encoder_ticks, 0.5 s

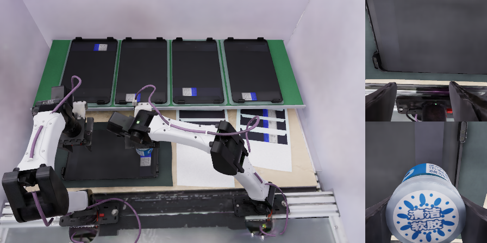R joints 67 127 114 -63 26 64, 230 114 93, 48 2 -88, 0 -100 -3, 67. L joints 7 75 61 -66 0 6, 209 333 120, 14 1 -99, 2 -100 -1, 62. Camera -180 19 963, 49 -6 -87, -6 -100 3
2806,3491,3350,1330,2345,2773,67,2124,2906,2741,1292,2049,2112,62

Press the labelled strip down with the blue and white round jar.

2809,3530,3335,1367,2359,2791,56,2126,2894,2758,1280,2061,2146,62
